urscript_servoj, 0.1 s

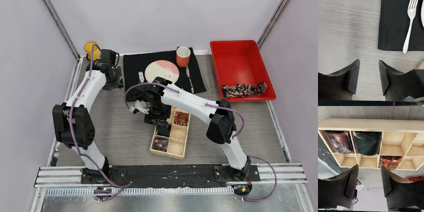R joints 57 125 120 -86 -1 -20, 213 17 128, -4 2 -100, 98 -21 -5, 48. L joints -8 100 85 -46 -9 -16, 406 265 145, 50 9 -86, 16 -99 0, 40. Camera -138 39 911, 48 1 -87, -2 -100 -2
servoj([1.0023, 2.1865, 2.1023, -1.5035, -0.0239, -0.3487]) # right
rq_move(115) # right
servoj([-0.1433, 1.7381, 1.4859, -0.8061, -0.1617, -0.2739]) # left
rq_move(139) # left

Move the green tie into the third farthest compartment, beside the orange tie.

servoj([1.0249, 2.2229, 2.1083, -1.4786, -0.0492, -0.2997]) # right
rq_move(116) # right
rq_move(138) # left
